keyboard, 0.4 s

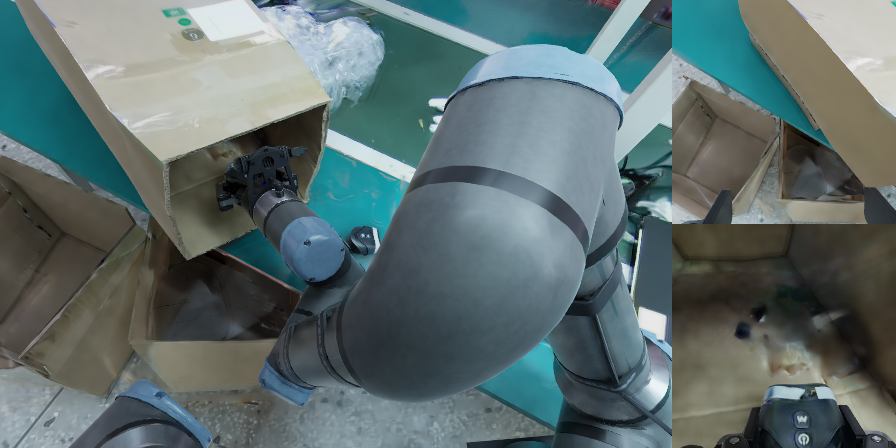R -138 688 458, -44 53 73, 89 14 43, 55. L -392 323 269, -6 87 48, 100 3 8, 88. Camera 756, 4 88 46, 100 -4 0

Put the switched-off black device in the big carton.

R> a18 f16 w24 x40
